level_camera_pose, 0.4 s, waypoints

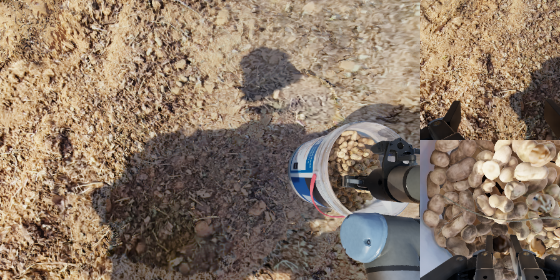R 477 666 -21, 0 100 -1, 99 -1 -11, 20. L -330 406 -89, 0 89 46, 100 -2 3, 88. Camera 868, 14 98 14, 99 -14 0
R619667245500600499599499489020 L417602228500589546600498503088

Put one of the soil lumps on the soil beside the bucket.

R614650251500600499599499489009
